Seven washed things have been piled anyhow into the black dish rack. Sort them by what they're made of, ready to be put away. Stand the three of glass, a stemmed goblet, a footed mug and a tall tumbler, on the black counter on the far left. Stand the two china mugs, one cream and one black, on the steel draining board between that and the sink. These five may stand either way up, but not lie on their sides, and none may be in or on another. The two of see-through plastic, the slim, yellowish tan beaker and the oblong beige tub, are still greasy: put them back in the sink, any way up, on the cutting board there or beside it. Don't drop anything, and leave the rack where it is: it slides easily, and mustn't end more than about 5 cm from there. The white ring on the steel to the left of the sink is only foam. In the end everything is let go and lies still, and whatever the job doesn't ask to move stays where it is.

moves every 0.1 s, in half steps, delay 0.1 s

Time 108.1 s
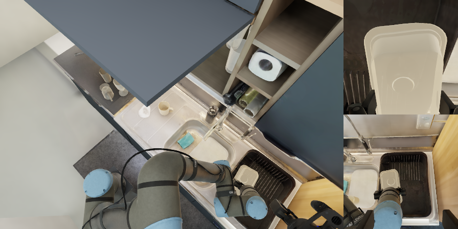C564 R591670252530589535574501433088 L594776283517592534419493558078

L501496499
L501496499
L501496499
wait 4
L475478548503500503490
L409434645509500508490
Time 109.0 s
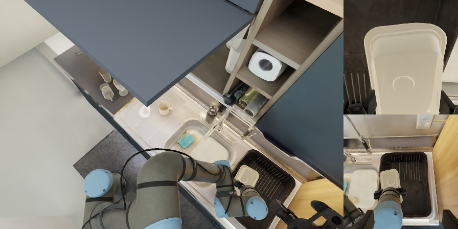C564 R591670252530589535574501433088 L593775284517592535419493558078

L339400722515498514490
L378428660510498510490
L410456599507500507490
L464488535
L471490528
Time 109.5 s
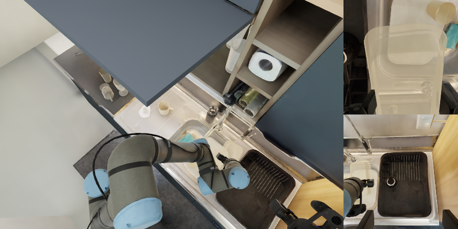C564 R591670252530589535574501433088 L568760317510590542419483557078

hold
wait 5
L504528507497500500490
L512600525490506502490
L516688548480512501490
L505752559473516500490
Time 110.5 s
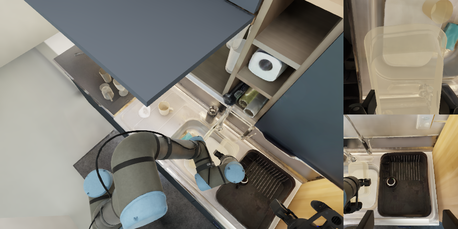C564 R591670252530589535574501433088 L571776321511593536422486560078

L485766554472518498490
L470732538476516497490
L472654521484512496490
L485570508493504499490
L496516502
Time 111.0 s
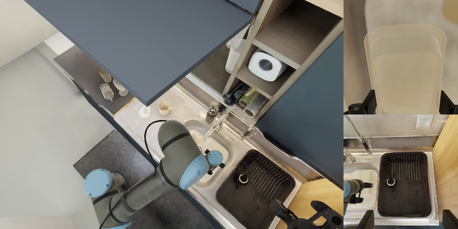C564 R591670252530589535574501433088 L567820329516597520428498569078

hold
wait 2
L500510500
L500522500
L501528499
L501520499499500499490
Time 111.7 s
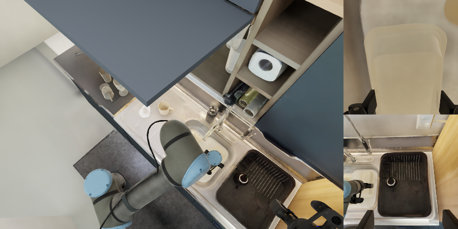C564 R591670252530589535574501433088 L566823329516597519428498569078

L500516500
L500516500
L499516501
L500512500
L500508500
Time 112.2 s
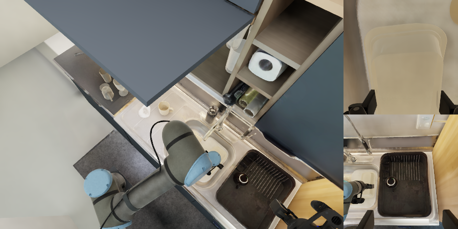C564 R591670252530589535574501433088 L566827329516597519428499569078

L500508500
L501504501497500500514
L501502501497500500509
L500500500500500500509
L501498501501500499507
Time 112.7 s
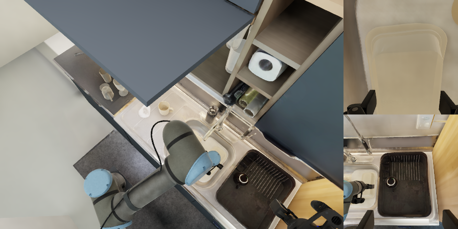C564 R591670252530589535574501433088 L566828329516597518428499569084

hold
hold
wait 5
L499488499
L496476496
L496466496
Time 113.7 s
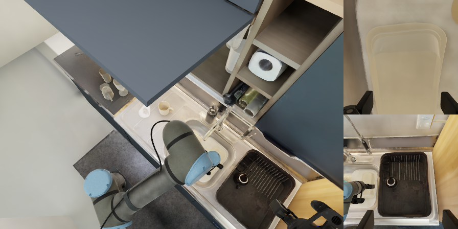C564 R591670252530589535574501433088 L566827329517597518428499569087

L497466494
L498466496
L498478496
L500490497
hold
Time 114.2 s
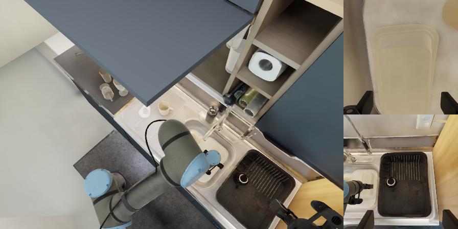C564 R591670252530589535574501433088 L565821328517597518428499569087

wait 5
L504490501500496500500
L511464502501488501500
L521426503501474501500
L528390505501464501500
L528366502503456500500
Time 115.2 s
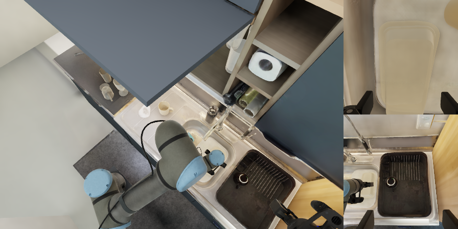C564 R591670252530589535574501433088 L567812328514597520421498561087

L523350496506452500500
L514348491508452497500
L508356488508458497500
L502384489507468496500
L501424493503480497500
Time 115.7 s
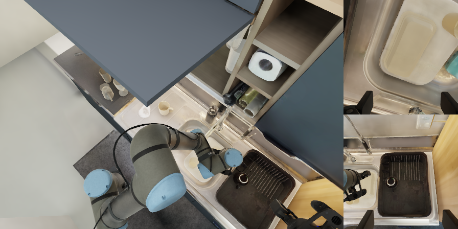C564 R591670252530589535574501433088 L571779327506596528405497530087

L500466497501490499500
L500492500
hold
hold
hold
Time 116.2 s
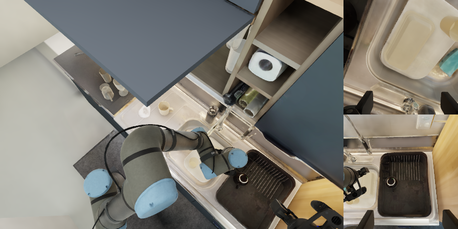C564 R591670252530589535574501433088 L571772326505595530403498523087

L510504493
L534514472501492499500
L569530444506486497500
L595544413508478497500
L606554389511476494500
L603558375511476491500
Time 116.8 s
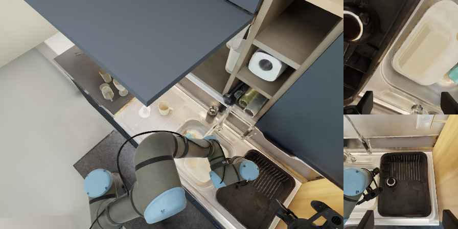C564 R591670252530589535574501433088 L587779312504594535401500512087

L589558375510478490500
L568550391508482491500
L543534425505488494500
L519518465
L504506493
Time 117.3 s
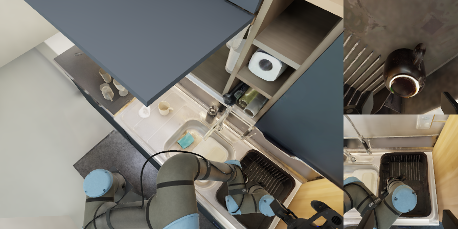C564 R591670252530589535574501433088 L601788291505591541400506500087

hold
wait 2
L500514506503500500500
L499524510504500498500
L499530513506498497500
L497522509
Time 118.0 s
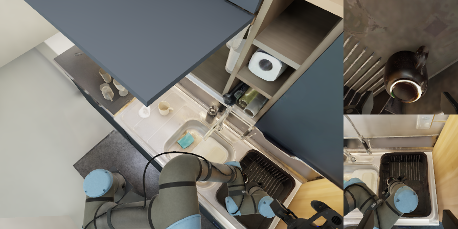C564 R591670252530589535574501433088 L601791292506590543400506499087

L500524511
L502526513
L502530515
L503528514
L502530515
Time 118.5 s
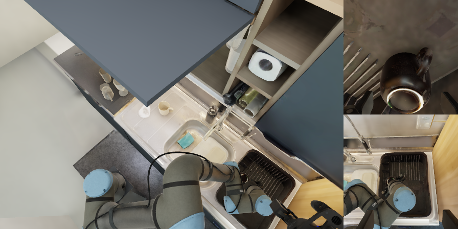C564 R591670252530589535574501433088 L601797295506590544400507499087

L503530514
L502530515
L502524513
L500522511
L502516507
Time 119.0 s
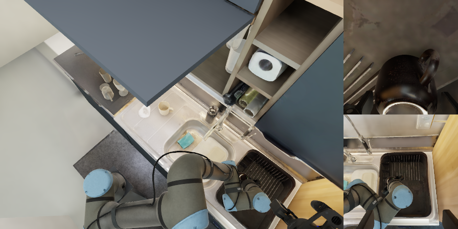C564 R591670252530589535574501433088 L602803298506590544400507499087

L502514507
L502508504
L502506504
L501502501500500500460
L501502501500500500460
